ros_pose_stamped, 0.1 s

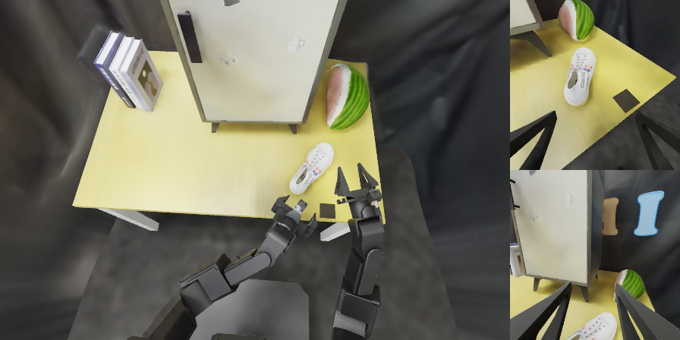R 619 -268 308, 95 26 17, 26 -97 0, 56. L 545 -156 134, 73 -47 -50, -54 -84 -1, 99. Base. Camera 327 -19 984, 37 2 -93, 7 -100 0
right_pose: {position: {x: 0.6193, y: -0.2676, z: 0.3078}, orientation: {x: -0.639, y: -0.087, z: -0.758, w: 0.099}}
right_gripper: {position: 0.0557}
left_pose: {position: {x: 0.5454, y: -0.1565, z: 0.1337}, orientation: {x: 0.830, y: -0.247, z: 0.480, w: 0.139}}
left_gripper: {position: 0.0993}
base: {forward: 0.0000, left: 0.0000, turn_left: 0.000}

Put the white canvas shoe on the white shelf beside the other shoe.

right_pose: {position: {x: 0.6193, y: -0.2676, z: 0.3077}, orientation: {x: -0.640, y: -0.087, z: -0.757, w: 0.099}}
right_gripper: {position: 0.0551}
left_pose: {position: {x: 0.5454, y: -0.1566, z: 0.1339}, orientation: {x: 0.830, y: -0.247, z: 0.480, w: 0.139}}
left_gripper: {position: 0.1000}
base: {forward: 0.0100, left: 0.0014, turn_left: -0.001}
